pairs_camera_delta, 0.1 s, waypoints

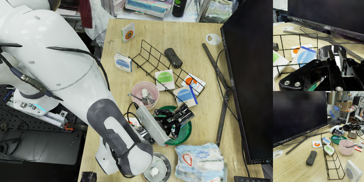R 169 93 686, 81 -40 42, 56 74 -38, 14. Camera 797, 0 -46 -89

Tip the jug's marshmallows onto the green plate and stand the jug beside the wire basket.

position x=-23 y=+1 z=+8 rotation rx=+4.0 ry=+11.8 rz=+6.9 grip=-14
